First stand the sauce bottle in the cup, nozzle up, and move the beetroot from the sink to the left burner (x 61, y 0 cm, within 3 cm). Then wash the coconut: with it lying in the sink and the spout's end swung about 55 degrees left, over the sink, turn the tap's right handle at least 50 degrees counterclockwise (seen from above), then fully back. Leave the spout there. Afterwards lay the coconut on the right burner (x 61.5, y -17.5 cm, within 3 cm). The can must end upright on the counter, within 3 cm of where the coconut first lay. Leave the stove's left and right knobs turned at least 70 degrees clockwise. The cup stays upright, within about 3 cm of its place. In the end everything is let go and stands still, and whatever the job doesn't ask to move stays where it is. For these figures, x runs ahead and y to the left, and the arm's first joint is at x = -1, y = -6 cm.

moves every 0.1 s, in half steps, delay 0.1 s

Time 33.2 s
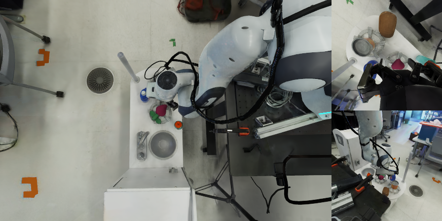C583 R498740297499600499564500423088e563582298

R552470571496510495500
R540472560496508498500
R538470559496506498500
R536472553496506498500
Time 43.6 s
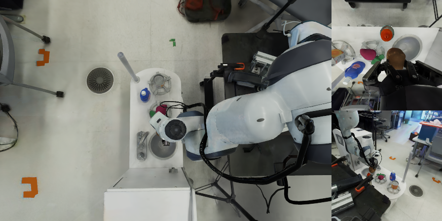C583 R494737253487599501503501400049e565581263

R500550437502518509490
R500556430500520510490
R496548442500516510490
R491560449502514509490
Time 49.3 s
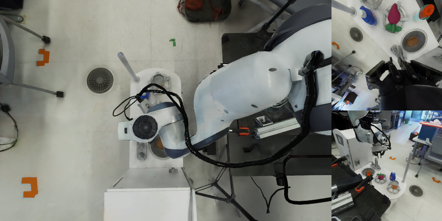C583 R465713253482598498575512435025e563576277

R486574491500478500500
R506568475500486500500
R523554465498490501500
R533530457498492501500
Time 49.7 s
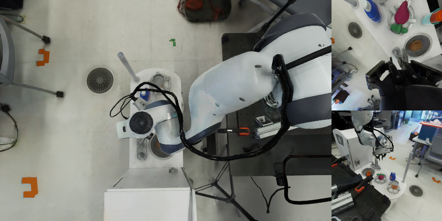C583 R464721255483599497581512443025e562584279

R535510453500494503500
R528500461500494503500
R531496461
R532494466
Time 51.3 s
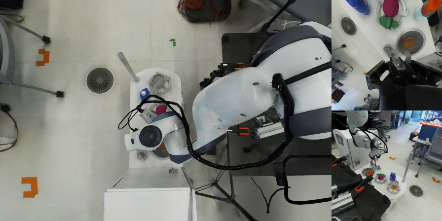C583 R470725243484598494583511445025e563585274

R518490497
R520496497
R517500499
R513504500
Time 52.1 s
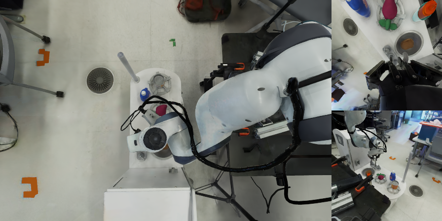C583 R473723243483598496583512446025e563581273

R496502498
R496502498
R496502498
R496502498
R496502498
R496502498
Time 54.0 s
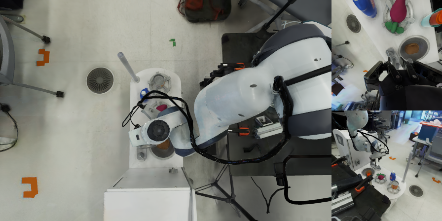C583 R472729250477597496587519455037e563586274

R514562515521452527500
R511558512521452527500
R506556508521452527500
R494554505516462521500
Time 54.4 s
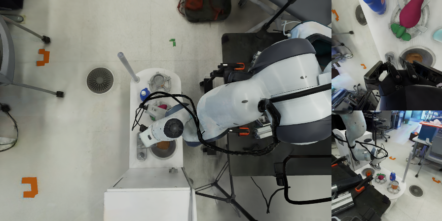C583 R474739253465594498592533477037e564594271

R486550501511474514500
R479542499507482510500
R474532499506486508500
R477522500503490508500
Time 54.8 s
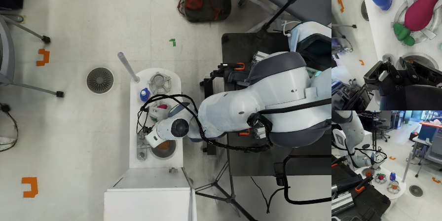C583 R474746253460592498591539490037e566604269

R480520503504492505500
R482518506504494505500
R482518506504496502500
R485520506
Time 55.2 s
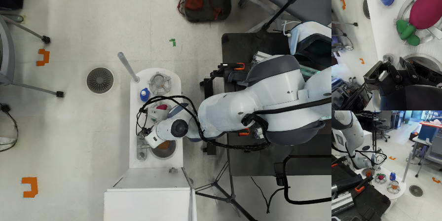C583 R472749252458591497591542492037e567609270

R485522506
R489518506
R491512504
R494508505
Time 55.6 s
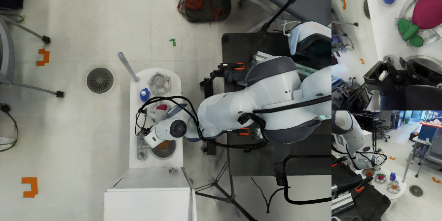C583 R471751253458591498590542493037e568613271

R495504504
R497502502
R500502503
R500502503
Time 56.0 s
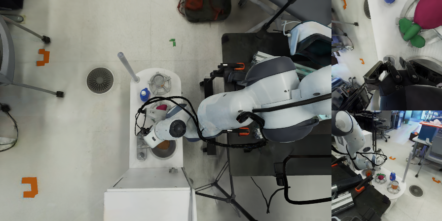C583 R470752253457590498590542493037e569614272

R500502503
hold
hold
hold
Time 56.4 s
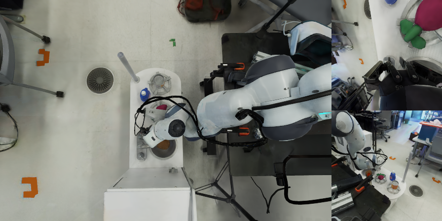C583 R470752253458591498591542495037e569614272

hold
R499498498
R496496501
R491496502500498500500
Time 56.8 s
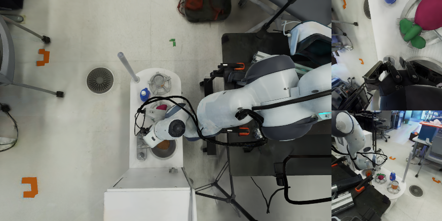C583 R470752253458591498591542494037e569614273

R490494503
R486494505504490502500
R485494506507484502500
R483496508510478500500
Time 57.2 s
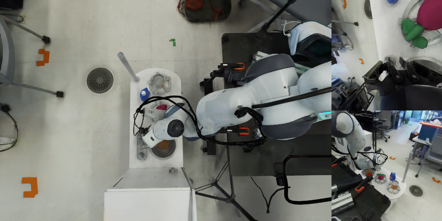C583 R469751253458591498591542495037e568614274

R484498505510476500500
R482498503511474502500
R482498503511474502500
R483498501511474502500
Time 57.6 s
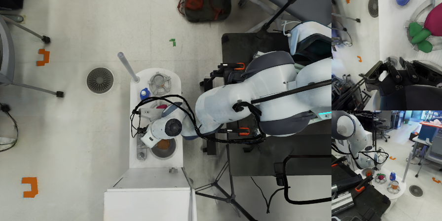C583 R466751254458591499591542506037e568615276

R486498498511474502500
R485498496511474502500
R486498495511474502500
R490500493508478501500
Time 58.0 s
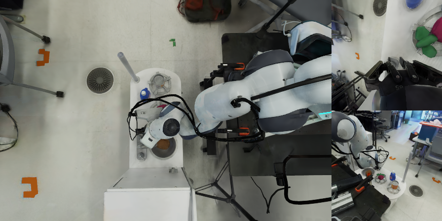C583 R464750255458591499589542519037e569617277

R492502493506480501500
R495502494503486500500
R499504496503490500500
R501504494503492500500
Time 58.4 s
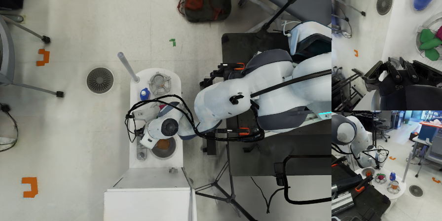C583 R463750255458591499587541526037e569618278

R502504493502494499500
R509490496
R516478498
R516470498503490500500
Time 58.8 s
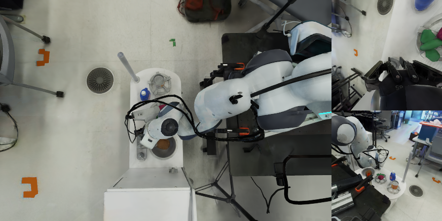C583 R463750254458591498587541528037e569618278

R516462498506484501500
R508462497513472500500
R501464494519462498500
R496468491522454499500
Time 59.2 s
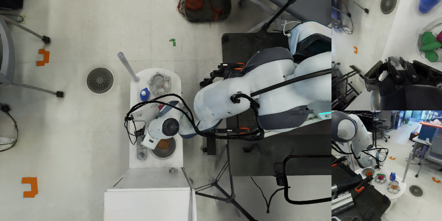C583 R463747254457590498583541537037e568615278

R494474489523452497500
R492476489523452497500
R489478488523452497500
R486486491519458498500
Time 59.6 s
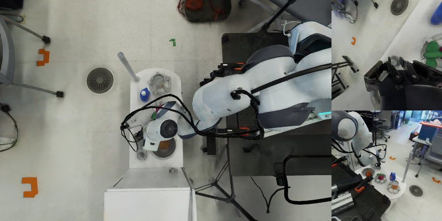C583 R461744252457590498572536560037e567614279

R487496492516466498500
R491500494510478500500e504510495
R495510494506488501500
R498518494
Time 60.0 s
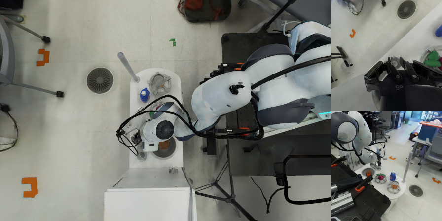C583 R458743252457591498561530573037e568614280

R498524491
R496524488
R496518485
R498512484
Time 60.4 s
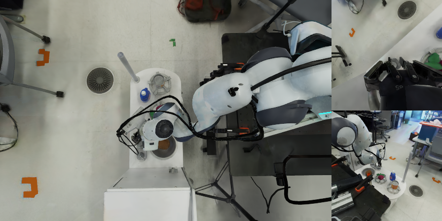C583 R458745253458591498560530574037e569618280

R499506486
R502506489
R502504493
R502504493
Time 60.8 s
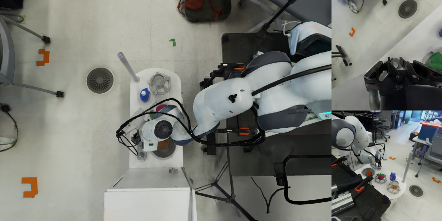C583 R457746252458591498560530574037e570620278

R502504493
R502502493
R502504496
R503504500
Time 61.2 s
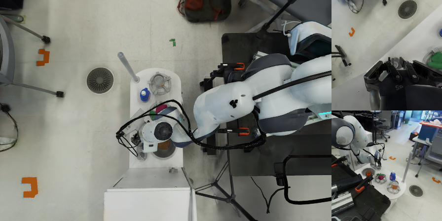C583 R457746251458591499560529574037e570620276

R503504500
R504504502
R504504502
hold
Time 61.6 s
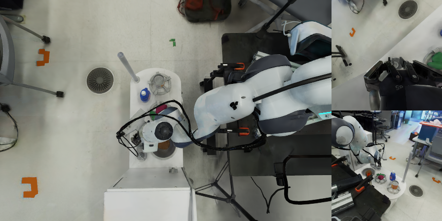C583 R457746251457590498560530574037e571620276

hold
hold
R497496500
R496494498
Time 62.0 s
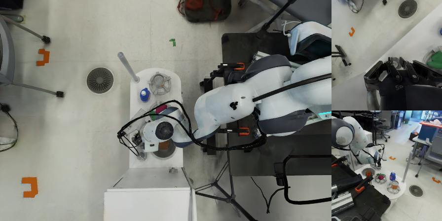C583 R458747251458591498560530574037e571620276

R496494498
R496494498e496496508
R499494498e496496508
R497494500
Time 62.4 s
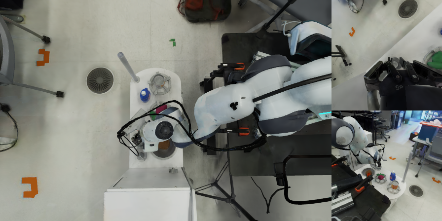C583 R458747251457590498560530575037e571620276

R497494500
R495494504
R495494504
R498496504
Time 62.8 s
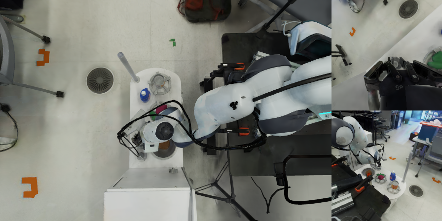C583 R458747250457590498559530575037e571620276

hold
hold
R504504502503494498500
R505504504506490498500
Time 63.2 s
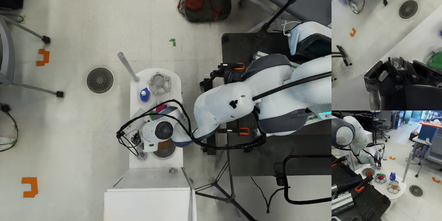C583 R457746251457590498560530574037e571620276

R509508508503492498500
R510510513500498497500
R512512513495512496500
R514512509488526497500
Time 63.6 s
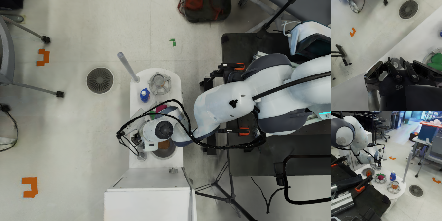C583 R457746252457590498559530575037e571620276

R515510504483536498500
R514506502482540499500
R511502502482540499500
R510500500482540499500
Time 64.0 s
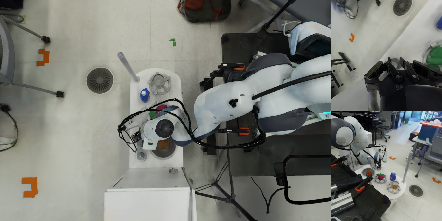C583 R459748253458591498571534561037e570620277

R508498501483538501500
R507496502483538501500
R507496502484538499494
R507496502484538499494
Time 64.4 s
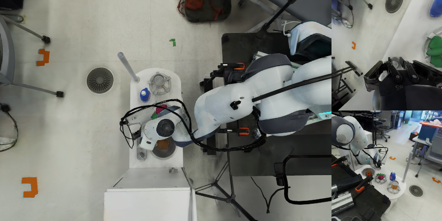C583 R460748253458591497582539543036e570619276

R507496502484538499492
R508496504486538501500
R508496504486538501493
R511496504486538501500
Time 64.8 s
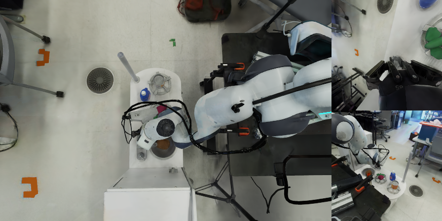C583 R460748253459591497588541523027e570618274

R510496503486536501493
R509496506486536501500
R509496506486538501494
R509496506486538501500
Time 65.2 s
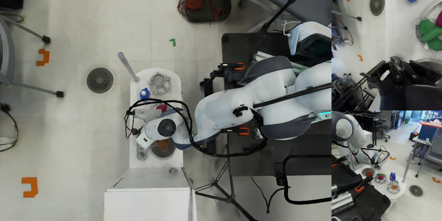C583 R461748253458591497591542502020e570617273

R506494505490526500500
R505494504496516501500
R502494506500508503500
R501494504
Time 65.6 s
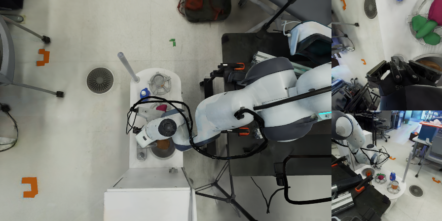C583 R462748253459591497591541489016e569616272

R501496504502502503484
R501496504501502502484
R502496503501502502487
R501496502501500502492
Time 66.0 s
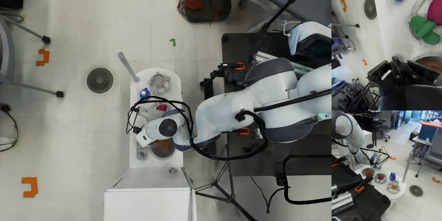C583 R462748253458591497590541487009e569616271

R501496502503498500492
R501496502502498499492
R501496502
R501496502
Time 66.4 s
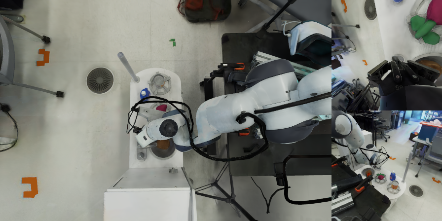C583 R462748253458591498590542487009e570616271

R501496502
R501496502
R501496502
R501496502
R501496502502498499534
R501496502502498499534
R501496502502498499532
R500498500500498500522
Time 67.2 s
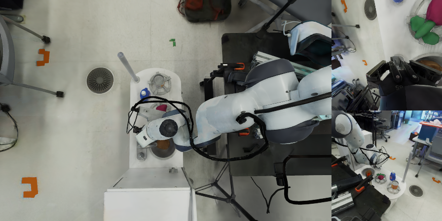C583 R462747253458591498590542487025e569615271

R500500500500498500513
hold
hold
hold
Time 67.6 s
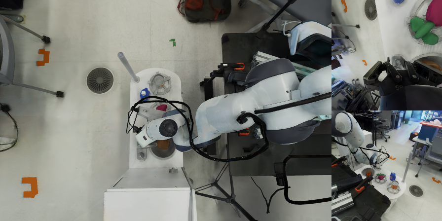C583 R462747253458591498590541487043e569614270

hold
hold
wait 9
R502488503
R505476504
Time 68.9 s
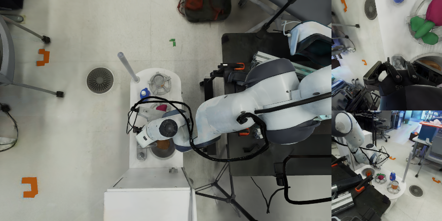C583 R462747253458591498590541488043e569614270

R514454502499506496488
R523436500499510488488
R530414497496520478490
R541400491491530469500
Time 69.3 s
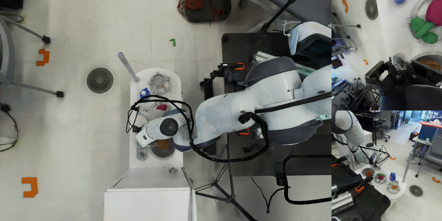C583 R461743253457590497590542485030e568609270

R553396490491536462500
R560394490490538457500
R559412495492532463500
R556430500494526469500
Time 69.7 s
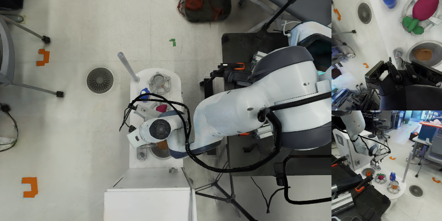C583 R463730250468595497591529470030e564594269

R550458507497518477500
R544478512499514483500
R537490512502510489500
R530494510501508492500
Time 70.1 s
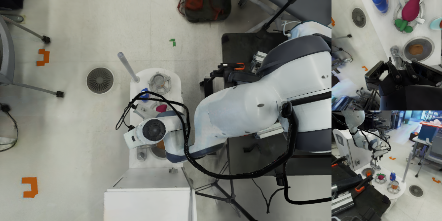C583 R466724250476597496591522464030e564585269

R524492509501508492500
R519488508501506492500
R515486506501506494500
R512488506
